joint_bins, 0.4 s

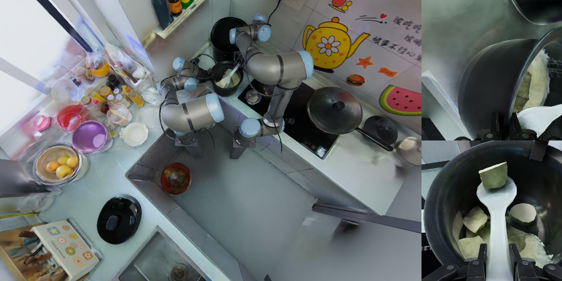R joints -79 -106 -97 -93 116 -129, 457 -137 165, -47 38 -80, 70 71 -8, 26. L joints -68 -73 -143 -56 51 1, 382 37 141, 24 -60 -77, 29 -71 64, 14. Camera -352 -19 1207, 26 4 -97, 4 -100 -3

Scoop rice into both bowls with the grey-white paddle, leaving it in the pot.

117 128 128 120 142 128 0 128 128 128 128 128 128 0
